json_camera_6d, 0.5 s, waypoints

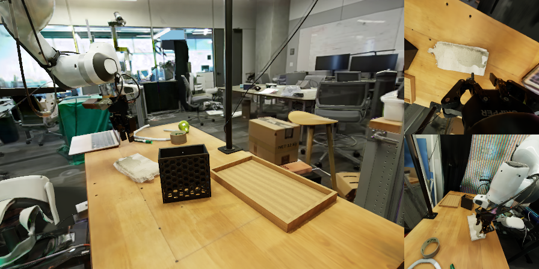R -292 17 820, 15 93 33, -78 -9 62, 50. Camera 356, -5 -95 -31
{"arm": {"position": [-0.292, 0.017, 0.820], "rotation": [-0.604, 0.348, -0.717, -0.782, -0.089, 0.616], "gripper": 0.050}}

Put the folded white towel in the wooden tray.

{"arm": {"position": [-0.289, 0.019, 0.852], "rotation": [-0.763, 0.237, -0.601, -0.644, -0.204, 0.737], "gripper": 0.050}}
